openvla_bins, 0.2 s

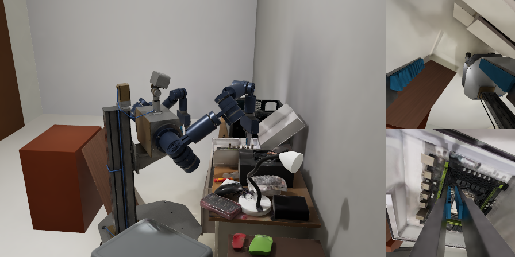R 296 80 1931, 0 94 34, 24 33 -91, 7. L -67 34 2600, 1 94 35, 39 32 -87, 92. Base. Camera 817, 0 -94 -34

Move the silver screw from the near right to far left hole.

128 129 129 128 128 128 3 128 128 128 128 128 128 254 128 128 128
